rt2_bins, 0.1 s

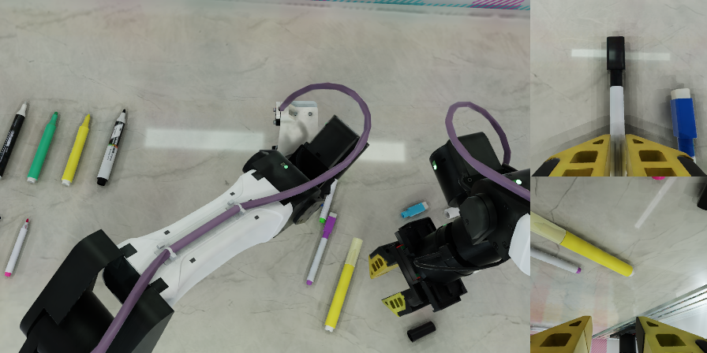R 253 -147 97, -22 46 -86, -91 -42 0, 27. L 457 -27 14, 59 4 -81, 4 -100 -2, 8. Camera 149 3 755, 35 1 -94, 4 -100 0

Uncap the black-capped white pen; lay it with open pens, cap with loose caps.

0 131 132 128 129 129 128 156 121 132 135 128 129 112 255
